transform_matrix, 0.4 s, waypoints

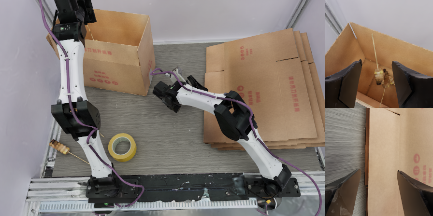R 405 -60 74, 71 -57 -42, -5 -63 78, 63. L 568 397 390, 93 21 -29, 21 -98 -2, 51. Camera -148 64 963, 47 4 -88, 0 -100 -5
right matrix: 0.703 -0.048 0.710 0.405 0.531 -0.629 -0.568 -0.060 0.474 0.776 -0.417 0.074; gripper: 0.063
left matrix: 0.285 0.215 0.934 0.568 0.042 -0.976 0.212 0.397 0.958 -0.021 -0.287 0.390; gripper: 0.051

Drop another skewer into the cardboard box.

right matrix: 0.703 -0.047 0.710 0.404 0.531 -0.629 -0.568 -0.060 0.473 0.776 -0.417 0.074
left matrix: 0.204 0.216 0.955 0.572 0.039 -0.976 0.213 0.393 0.978 -0.006 -0.207 0.411; gripper: 0.052
